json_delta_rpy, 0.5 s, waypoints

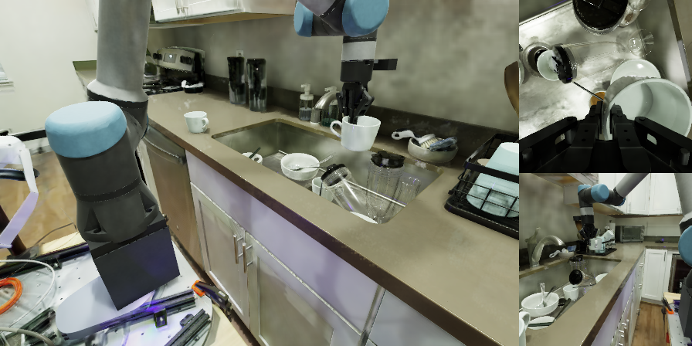R 566 -163 141, -4 -9 -100, -38 -92 10, 8. Camera -31 -505 348, 55 68 -48, 77 -64 -1

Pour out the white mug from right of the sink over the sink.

{"arm": {"position": {"x": -0.2, "y": 6.9, "z": 3.1}, "rotation": {"roll": 0.0, "pitch": 0.0, "yaw": 0.7}, "grip": 0.00}}
